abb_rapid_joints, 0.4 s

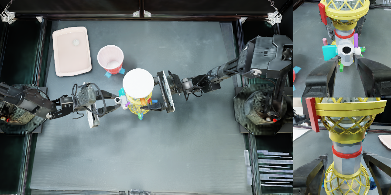R joints -17 24 48 -32 -75 8, 20 1 109, -25 97 0, 97 25 1, 59. L joints -15 -7 61 -46 -40 26, 2 85 130, 22 -90 -36, -97 -25 3, 20. Camera -207 -15 934, 27 -1 -96, 0 -100 1
T_ROB_R: MoveAbsJ [-17.4,23.6,48.1,-32.1,-75.2,7.9], vmax, fine, tool0;
T_ROB_R: g_MoveTo 59.1;
T_ROB_L: MoveAbsJ [-14.8,-7.4,61.5,-45.8,-39.7,26.0], vmax, fine, tool0;
T_ROB_L: g_MoveTo 20.3;

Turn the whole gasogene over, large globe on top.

T_ROB_R: MoveAbsJ [-17.4,24.0,47.7,-32.1,-75.1,8.1], vmax, fine, tool0;
T_ROB_R: g_MoveTo 59.8;
T_ROB_L: g_MoveTo 0.0;
